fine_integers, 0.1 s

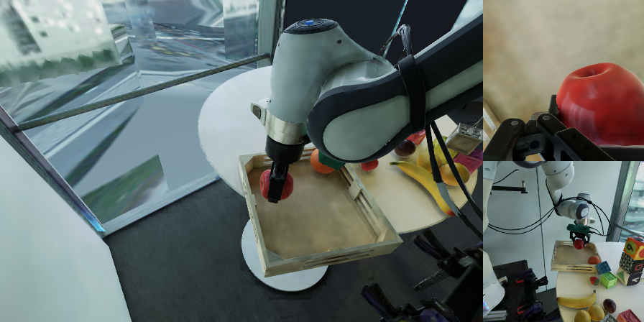R 560 189 57, -1 2 -100, -67 74 2, 73. Camera 322 446 498, 58 -39 -72, -55 -83 0
56020,18875,5714,-11260,29293,399,7331

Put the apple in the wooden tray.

56039,18778,5561,-10991,29445,137,3405
